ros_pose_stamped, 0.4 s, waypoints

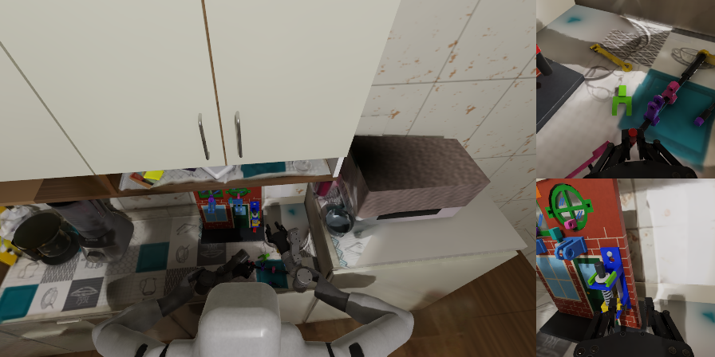R 504 -75 210, 91 41 -4, 39 -90 -16, 34. L 404 8 38, 49 -69 -53, -81 -58 1, 9. Camera -78 -32 1231, 63 -2 -77, -1 -100 2
right_pose: {position: {x: 0.5040, y: -0.0752, z: 0.2097}, orientation: {x: -0.717, y: -0.091, z: -0.662, w: 0.199}}
right_gripper: {position: 0.0341}
left_pose: {position: {x: 0.4042, y: 0.0080, z: 0.0383}, orientation: {x: 0.779, y: -0.398, z: 0.428, w: 0.226}}
left_gripper: {position: 0.0089}

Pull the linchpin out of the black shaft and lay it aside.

right_pose: {position: {x: 0.5041, y: -0.0753, z: 0.2095}, orientation: {x: -0.717, y: -0.092, z: -0.662, w: 0.198}}
right_gripper: {position: 0.0339}
left_pose: {position: {x: 0.4063, y: 0.0069, z: 0.0554}, orientation: {x: 0.779, y: -0.397, z: 0.430, w: 0.226}}
left_gripper: {position: 0.0000}
